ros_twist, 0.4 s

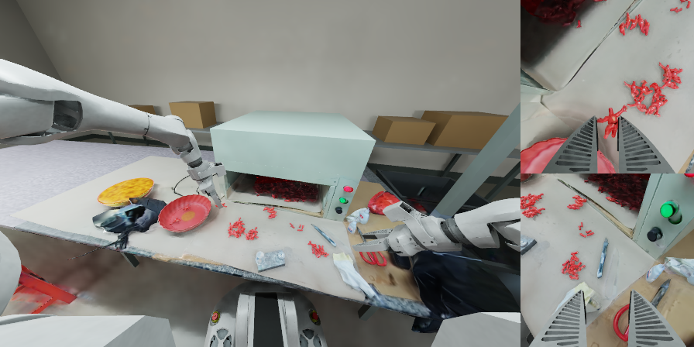R 225 -359 98, 46 33 -82, 58 -82 0, 72. L 433 225 106, 11 -22 -97, -90 -43 -1, 33. Base. Camera -119 25 594, 87 0 -50, 0 -100 0

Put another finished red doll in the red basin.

right_twist: {linear: {x: 0.000, y: 0.000, z: 0.000}, angular: {x: 0.00, y: 0.00, z: 0.00}}
right_gripper: {position: 0.072}
left_twist: {linear: {x: 0.112, y: 0.255, z: 0.005}, angular: {x: -0.23, y: -0.13, z: 0.45}}
left_gripper: {position: 0.027}
cmd_vel: {linear: {x: 0.000, y: 0.000}, angular: {z: 0.000}}
